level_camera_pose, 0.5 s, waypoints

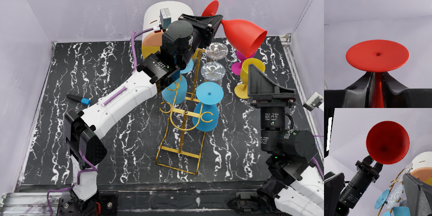R 225 538 416, 3 -45 89, 39 83 41, 91. L 138 518 593, 45 0 89, 3 -100 -1, 10. Camera 951, -3 86 51, 100 3 0
R556634354503455589539583541091 L535630398545500589503400499010

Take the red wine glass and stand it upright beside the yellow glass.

R556634354503455589539582541091 L535624396547494588498400495000
